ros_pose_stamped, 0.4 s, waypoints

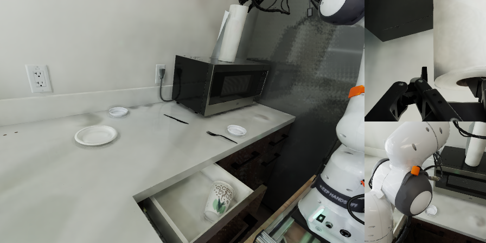R 713 -273 577, 66 -23 -72, 33 94 0, 56. Camera -14 658 396, 70 -57 -42, -59 -80 11
pose: {position: {x: 0.7127, y: -0.2732, z: 0.5768}, orientation: {x: 0.158, y: 0.913, z: -0.061, w: 0.370}}
gripper: {position: 0.0558}

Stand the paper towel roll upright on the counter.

pose: {position: {x: 0.7120, y: -0.2736, z: 0.5770}, orientation: {x: 0.159, y: 0.913, z: -0.062, w: 0.369}}
gripper: {position: 0.0157}
